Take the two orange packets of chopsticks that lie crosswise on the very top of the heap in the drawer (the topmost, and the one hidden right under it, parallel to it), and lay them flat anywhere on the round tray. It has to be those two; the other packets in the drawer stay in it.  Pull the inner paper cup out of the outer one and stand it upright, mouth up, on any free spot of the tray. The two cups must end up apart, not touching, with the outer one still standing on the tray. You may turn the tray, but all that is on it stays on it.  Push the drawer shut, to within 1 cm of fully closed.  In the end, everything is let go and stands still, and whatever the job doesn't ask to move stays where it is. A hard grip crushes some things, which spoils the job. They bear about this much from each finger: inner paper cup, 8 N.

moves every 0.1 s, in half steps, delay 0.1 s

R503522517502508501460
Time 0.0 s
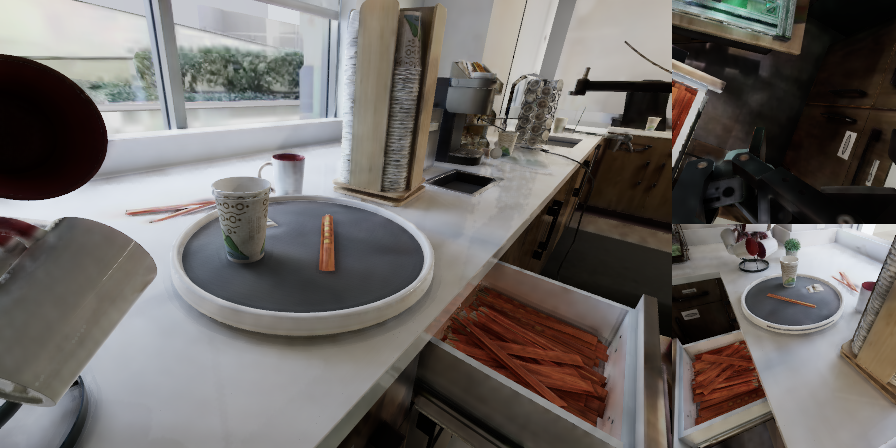C524 R572506285518593467470473408089e677438288

R508542535504518502460
R511564552505528504460
R519576564506534505461
R524578568506536505471
R523554550506528505481
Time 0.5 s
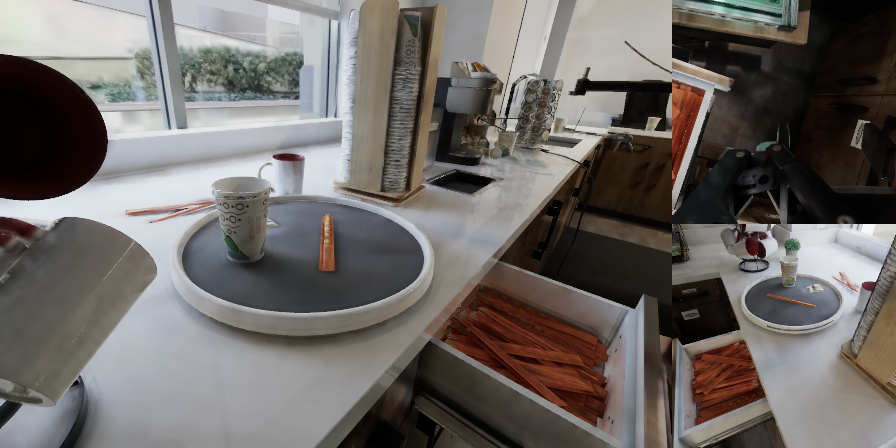C524 R572515291514593466461473412053e678438287

R524554548508528506490
R522556552508530506500
R522566561510534507500
R522552552508528506500
R524556553508530506500
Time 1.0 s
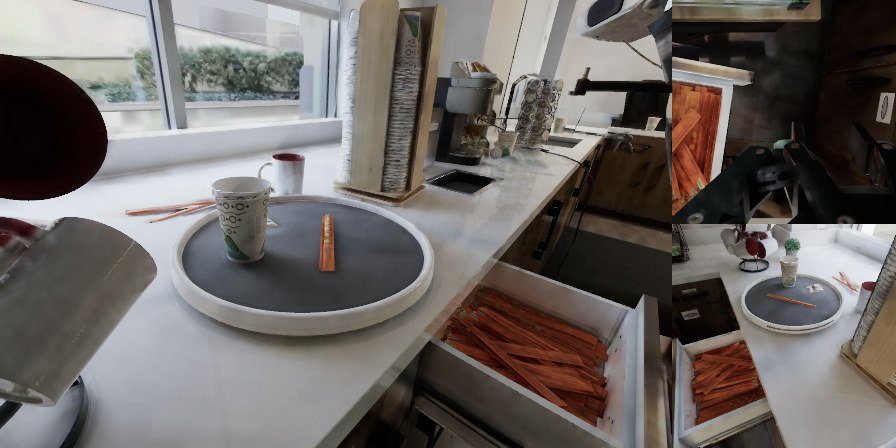C524 R575527301506594466447474419038e681439284

R523558555508532506500
R522566561508534506500
R520552551506528505500
R522554552506528505500
R521558556508532506500
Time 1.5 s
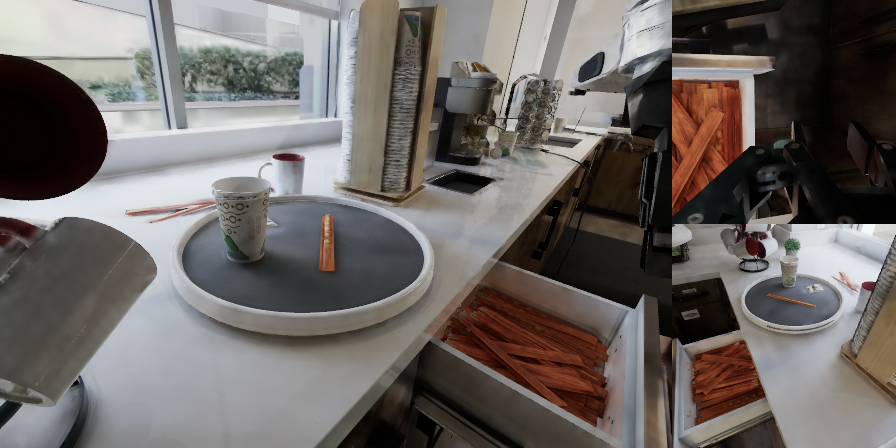C524 R577538310499595468435475428038e681440281

R522566561508534506500
R521552549507528503500
R521554549507528503500
R517558554506532505500
R516566560506534505500
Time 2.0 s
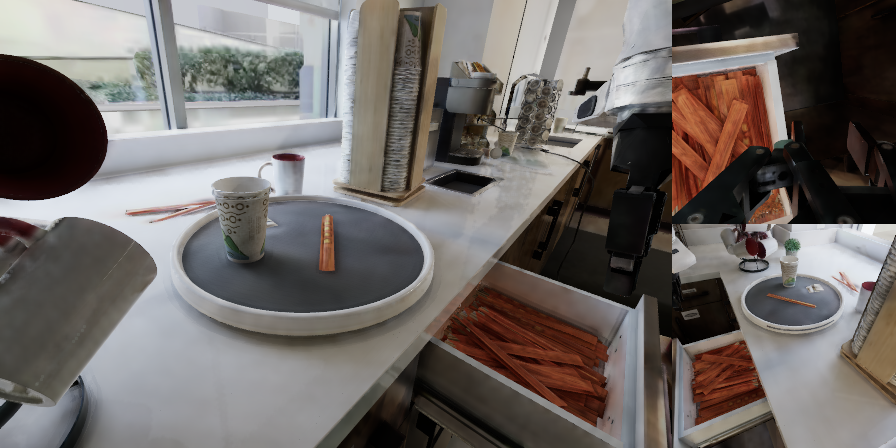C524 R580549319491596473425476439038e680440279

R515556549503528503500
R514560546501528503500
R510564549501530503500
R512574556503534503500
R512560545501528503500
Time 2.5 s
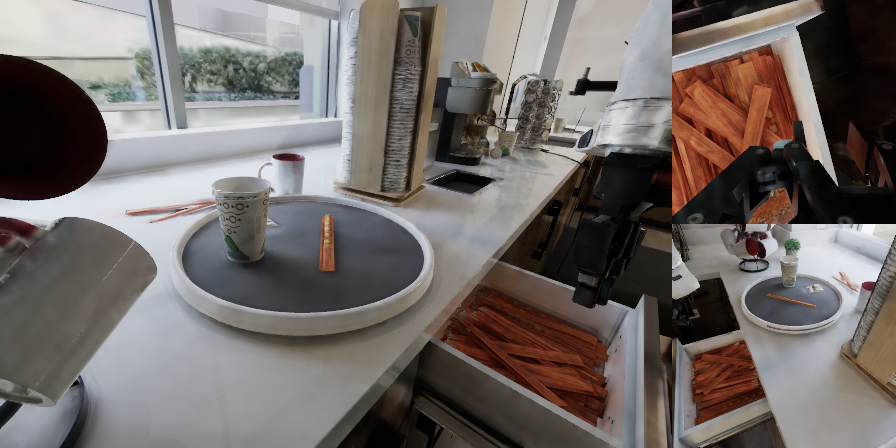C524 R582560328484596478416475451038e676438281

R512566541501524503500
R508572539501522503500e423476548
R509584542501522503500e406476565
R511572534500516500500
R511576529501512498500
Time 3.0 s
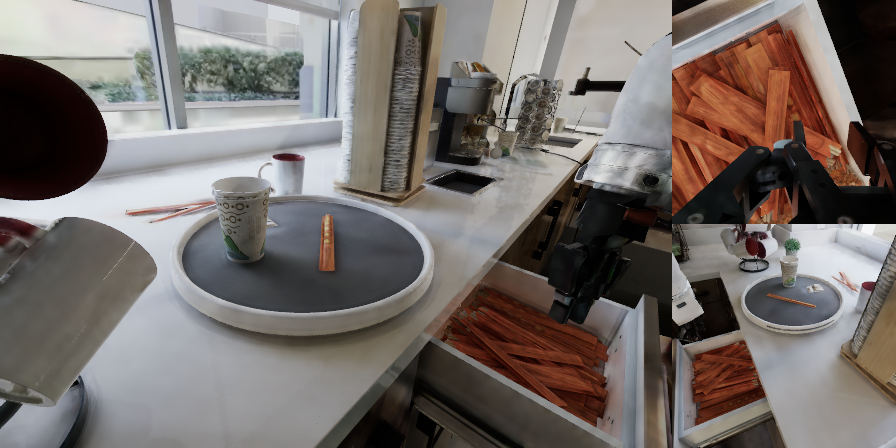C524 R584573334479596483410474464038e665435288

R506572525500508500500
R501568518500506500500
R500562515
R495552515500502500500
R491542516
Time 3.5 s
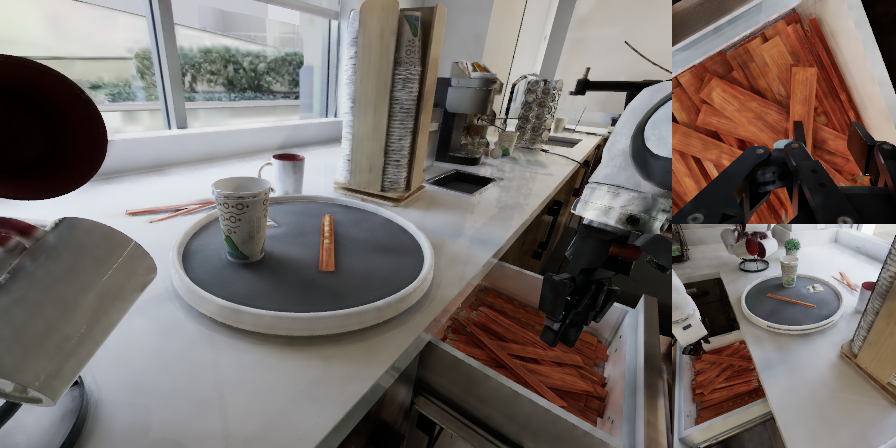C524 R586585337478596484409474469038e652433298

R491534516
R491528514
R491524514
R492522512
R492522512
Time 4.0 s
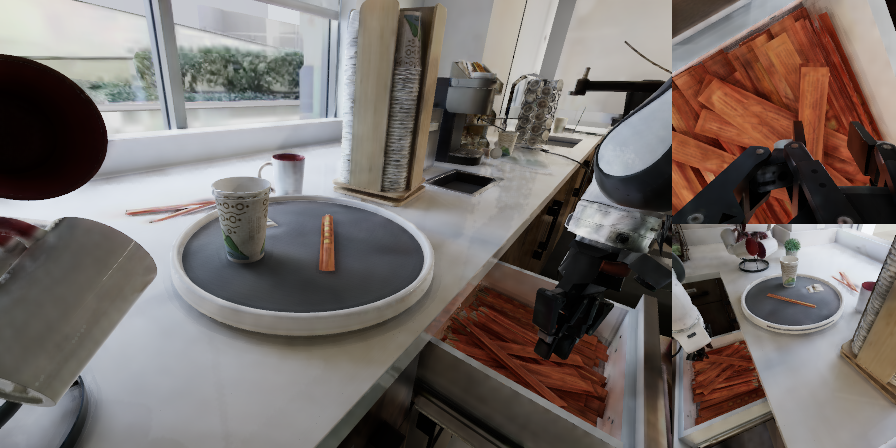C524 R586590337478596483408474469038e643433304

R492520512
R492514512
R492510512
R492504512
R492502512
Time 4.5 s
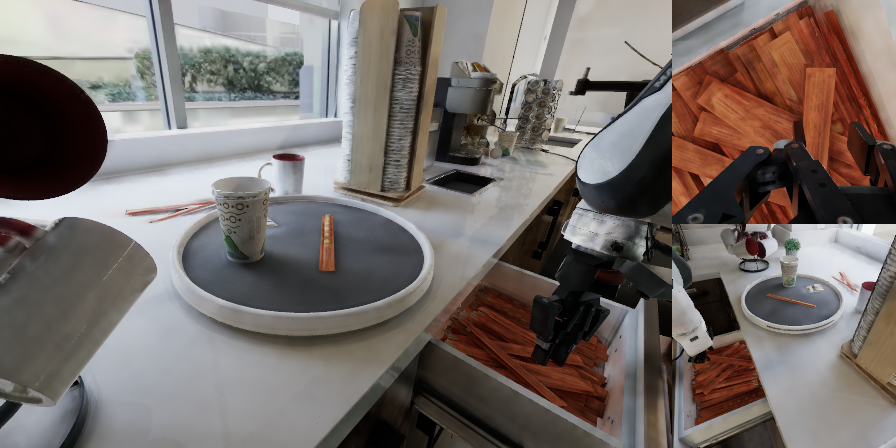C524 R586593337479596483408474469038e638434306

R493500510
R493500510
R494500508
R496500505
hold
